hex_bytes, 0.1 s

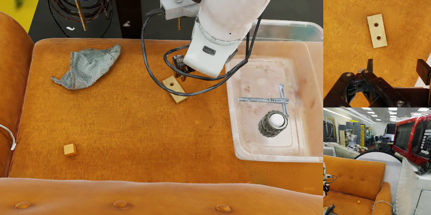R 84 511 356, -8 98 18, 95 2 32, 68. Camera 675, 0 89 45, 100 0 0

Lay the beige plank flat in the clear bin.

8297DE8E980A8167A537B
